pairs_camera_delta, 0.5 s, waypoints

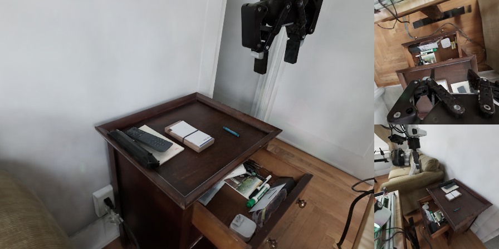R 149 -102 375, 9 82 56, -86 34 -37, 67. Camera 443, 7 -85 -52

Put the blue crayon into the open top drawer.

position x=+12 y=+25 z=+231 rotation rx=-2.4 ry=-9.6 rz=+0.5 grip=-7
